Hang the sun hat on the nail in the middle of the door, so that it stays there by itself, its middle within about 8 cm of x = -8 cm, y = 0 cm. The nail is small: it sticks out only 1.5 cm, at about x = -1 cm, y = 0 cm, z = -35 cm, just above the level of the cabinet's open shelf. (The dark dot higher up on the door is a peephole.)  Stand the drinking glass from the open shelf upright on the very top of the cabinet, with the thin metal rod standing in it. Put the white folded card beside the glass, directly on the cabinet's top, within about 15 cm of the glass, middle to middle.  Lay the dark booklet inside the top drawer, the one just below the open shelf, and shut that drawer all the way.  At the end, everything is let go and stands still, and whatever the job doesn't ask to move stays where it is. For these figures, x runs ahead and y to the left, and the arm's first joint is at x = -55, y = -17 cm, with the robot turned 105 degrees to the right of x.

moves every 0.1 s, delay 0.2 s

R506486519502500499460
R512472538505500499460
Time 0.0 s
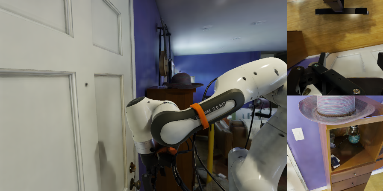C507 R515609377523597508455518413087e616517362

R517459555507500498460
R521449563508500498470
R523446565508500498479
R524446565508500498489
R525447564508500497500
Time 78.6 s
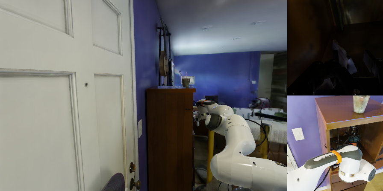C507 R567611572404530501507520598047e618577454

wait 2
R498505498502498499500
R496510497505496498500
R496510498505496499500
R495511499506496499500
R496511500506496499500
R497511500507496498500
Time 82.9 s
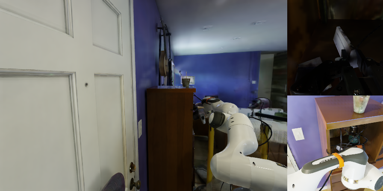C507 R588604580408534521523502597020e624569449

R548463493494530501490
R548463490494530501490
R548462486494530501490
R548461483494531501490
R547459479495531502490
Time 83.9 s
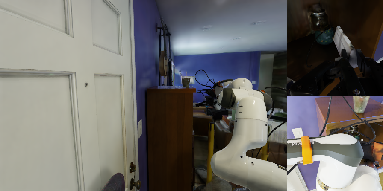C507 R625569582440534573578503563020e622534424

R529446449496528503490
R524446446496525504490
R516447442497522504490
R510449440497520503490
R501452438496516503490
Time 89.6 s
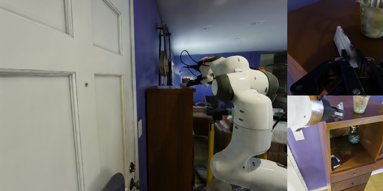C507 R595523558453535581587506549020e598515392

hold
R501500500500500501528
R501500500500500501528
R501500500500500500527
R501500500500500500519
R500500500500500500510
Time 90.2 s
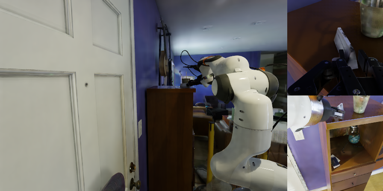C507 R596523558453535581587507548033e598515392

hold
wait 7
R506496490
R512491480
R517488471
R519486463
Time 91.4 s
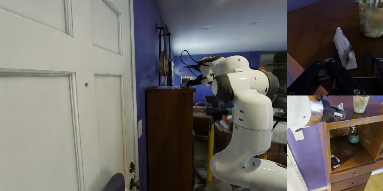C507 R597523557453535581588507548048e597515391

R525486463500500502500
R531487466501502504500
R535488469501503506500
R524494478501501504500
R526502486501501504500
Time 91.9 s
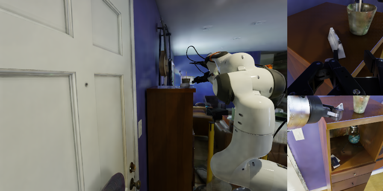C507 R609516546456532584590508543048e595514383

R529509493501501504500
R536514497501502505500
R536524502500500503500
R532531508499498500500
R527537513498496499500
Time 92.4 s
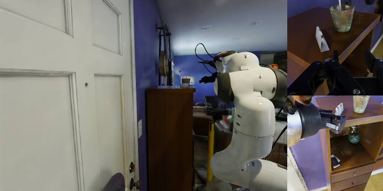C507 R620517543460528587591511539048e595513381

R517529513498496499500
R512531515498494498500
R509533516498493496500
R509537518498492494500
R508529516498493495500
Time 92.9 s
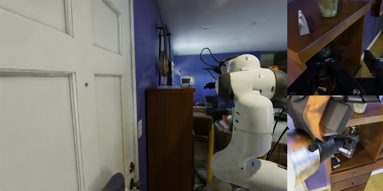C507 R629529545460531586592510539048e599514385

R507532517498492494500
R506534518497491493500
R506540519497490491500
R505531517497491493500
R504534518496490492500
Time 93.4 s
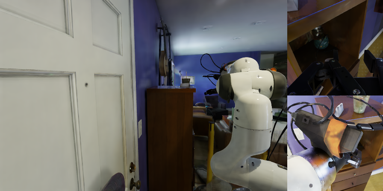C507 R632543549457535583590504544048e603515391

R502537519496489491500
R501542520496488490500
R500533518497490492500
R499535519496490491500
R497538519496489490500
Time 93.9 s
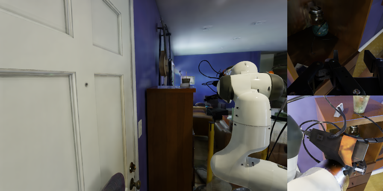C507 R633558554454543578585496552048e607517399

R496543521496488489500
R496534518497490491500
R496537519497490491500
R496539520497489490500
R496544521497488488500
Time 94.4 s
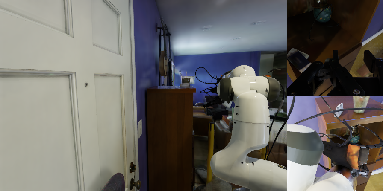C507 R633571558452550572579489560048e611520406

R496535519497490490500
R496537520497490490500e506517531
R496540521497490488500e505518532
R496545522497489487500
R497537519497491489500
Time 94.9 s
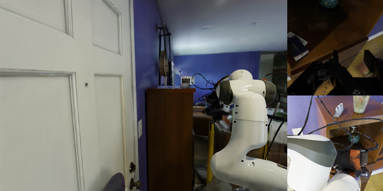C507 R631583561451557566572483568048e614523412

R498539520498491489500
R499542521498490487500
R498547522499489485500
R499538520499491488500
R498540521499491488500
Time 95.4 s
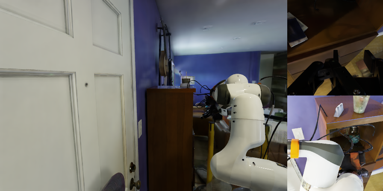C507 R629597565451564559561476576048e615528420

R498543521499490487500
R497547522499489485500
R498539520499491488500
R497541520500491488500
R497543521501490487500
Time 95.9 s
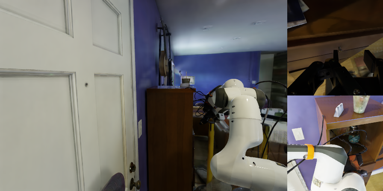C507 R627611569453570554549470582048e616533427

R497548522501489485500
R498539519500491488500
R496540521501491489500
R495542522502491489500
R494546523502490488500
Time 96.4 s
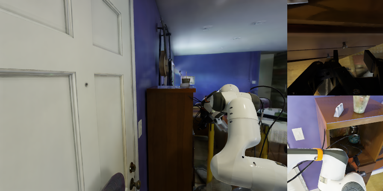C507 R624626573457575550535463586048e616540434

R495538520501492490500
R493535522501494492500
R492532523501496494500
R492529522501497495500
R491528521500497496500
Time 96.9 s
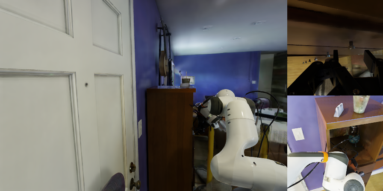C507 R621637577459577548526459588048e615546440

R494521518500497496500
R497514514500498496500
R500509511500498496500
R500507509500498497500
R500506508500498497500
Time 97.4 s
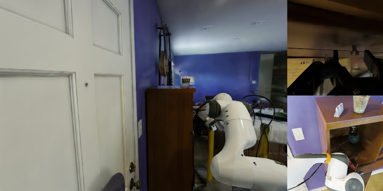C507 R619643581459578548524459588048e615551444

R500507507500498497500
R499507506
R499506505
R499503503
hold
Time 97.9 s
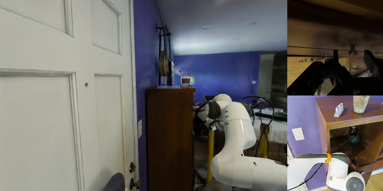C507 R619644582460578548522458588048e615553445

R501499500499501500460
R501498499499501500460
R501499498499501500460
R500500498499501500465
R500500497499501500475
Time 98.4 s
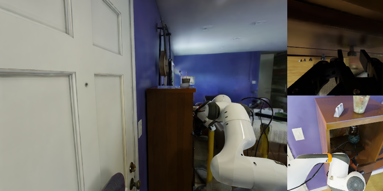C507 R619645584461578548521457588025e615554446

R499500498500501500484
R499499498500501500485
R499499498500501500485
R499499498
R499499498
R499499498
R499499498
R509499496
R519500493
R534499490500501501490
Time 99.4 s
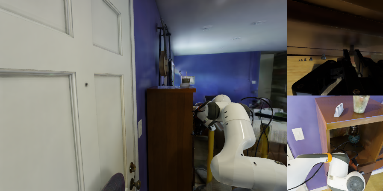C507 R619645583461579548522458588015e615554445

R548499486500502501490
R551499485
R555499484500502501490
R555499484501502501490
R549499486
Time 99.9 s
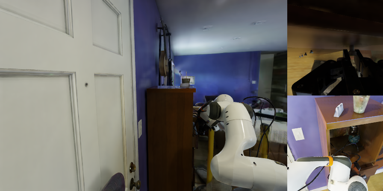C507 R630645581464579549525458587015e618553444

R549499486501501502490
R549499486501501502490
R546499487
R547499487501500502490
R546499487501500503490e516507498
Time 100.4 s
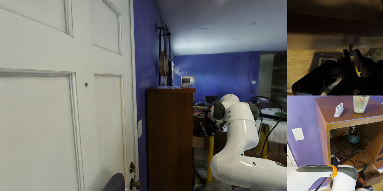C507 R646645577467580550530458586015e622553442

R543499488501499503490
R531499490501498503490
R526499492501497503490
R522499493501497504490
R521499493501497504490
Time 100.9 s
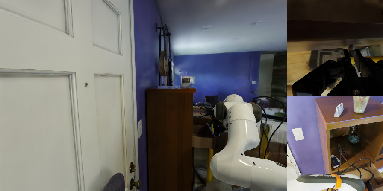C507 R660645573471580552534457584015e626554441

R521499493501497504490
R520499493501497504490
R518499494501496504490
R516499494501496504490
R515499495501496504490
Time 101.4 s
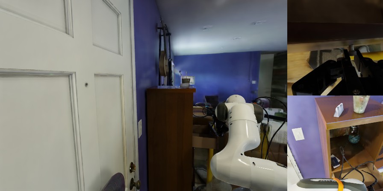C507 R666645572472580553535458584015e628555441

R515499495501497504490
R513499495501497504490
R510499496501496504490
R508499496501496504490
R507499497501496504490
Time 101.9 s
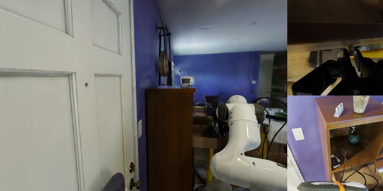C507 R669645571472580553536458583015e629555441

R506499497501496503490
R506499497501496503490
R505499497501496503490
R502499498501496503490
R499499499501497502490
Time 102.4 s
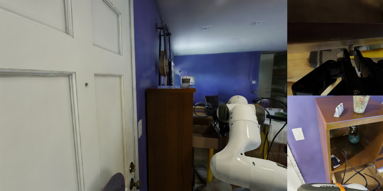C507 R671645571471580553536458583015e630556441

R496499499
R494499500
R493499500
R493499500
R493499500
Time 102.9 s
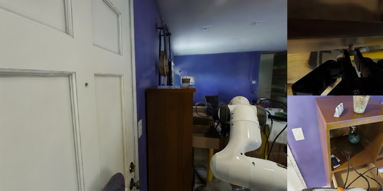C507 R673645570468579553535458584015e632557441

R494499500500498500520
R493499500500498500520
R493499500500498500520
R497499501500500499511
R499499501
hold
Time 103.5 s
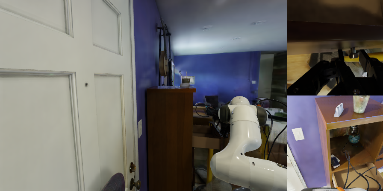C507 R672645570467579552533458585034e632557441

hold
hold
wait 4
R508481494498502496500
R517460488496502493500
R521439489493504487500
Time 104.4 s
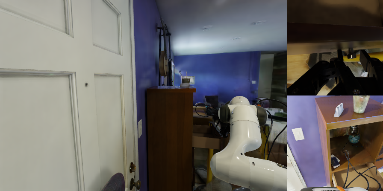C507 R672644570467579553533457584034e631556440

R522426489491505483500
R510423494490504484500
R498425498489504487500
R484445499492501500486
R474464498494498511486
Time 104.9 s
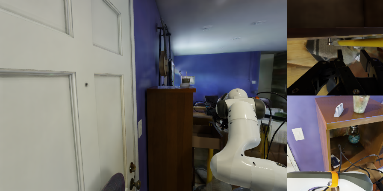C507 R677621569484586549529457586034e626548437

R472486494496496519484
R471499493498495524493
R467504493499494527490
R464505494499492528495
R461506495499491528492
